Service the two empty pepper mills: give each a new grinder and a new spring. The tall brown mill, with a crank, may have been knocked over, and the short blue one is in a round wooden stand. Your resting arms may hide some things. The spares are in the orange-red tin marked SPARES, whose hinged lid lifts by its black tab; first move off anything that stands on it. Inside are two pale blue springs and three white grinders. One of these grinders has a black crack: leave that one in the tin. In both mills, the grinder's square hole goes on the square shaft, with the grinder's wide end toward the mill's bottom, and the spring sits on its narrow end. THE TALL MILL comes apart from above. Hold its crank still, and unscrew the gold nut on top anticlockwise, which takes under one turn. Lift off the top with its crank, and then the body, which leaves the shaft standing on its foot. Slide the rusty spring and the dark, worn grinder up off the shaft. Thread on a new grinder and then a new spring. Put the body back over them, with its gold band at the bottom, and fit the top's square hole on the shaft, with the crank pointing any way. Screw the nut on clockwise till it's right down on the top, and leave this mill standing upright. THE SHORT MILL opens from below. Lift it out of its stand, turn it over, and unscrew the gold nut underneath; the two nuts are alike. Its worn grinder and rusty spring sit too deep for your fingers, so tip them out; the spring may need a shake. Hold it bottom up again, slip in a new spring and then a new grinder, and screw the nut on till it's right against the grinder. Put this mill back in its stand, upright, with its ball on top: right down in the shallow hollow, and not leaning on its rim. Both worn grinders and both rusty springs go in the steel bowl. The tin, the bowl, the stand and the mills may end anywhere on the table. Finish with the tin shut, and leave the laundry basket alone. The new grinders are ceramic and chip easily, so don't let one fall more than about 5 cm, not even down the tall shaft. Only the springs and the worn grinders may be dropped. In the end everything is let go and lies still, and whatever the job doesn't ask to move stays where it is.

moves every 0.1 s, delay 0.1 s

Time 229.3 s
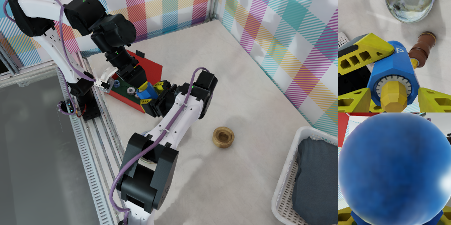C556 R483661372420534550448505414050 L481652373550583475457549576044

L492486504
L484474508
L485474508
L487480507
L489491506488480507515
L490494505476461514515
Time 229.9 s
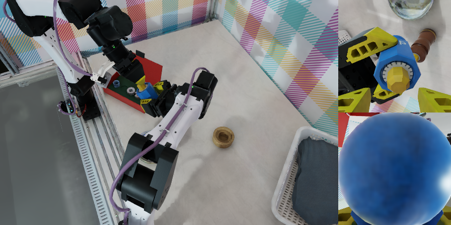C556 R483661372420534550448505414050 L480648374551583475456550575047

R499500500519493488490 L492492504466445518508
R499500500537485477490 L493492503460436520500
R500500499546481471490 L498495516467449516500
R500500500548480470490 L502499530475463513500
R500500500547481470490 L504503540481476510500
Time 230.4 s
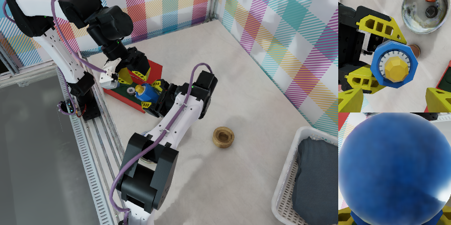C556 R483661372420534550466543417050 L481648379550584478417553514058

R500500500536486478490 L498503526486488507500
R500500500535486478490 L496504519486495506500
R500500500537485477490 L498505519486498505500
R500499500542483474490 L502509528485496506500
R500499500534486479490 L500507517488499505500
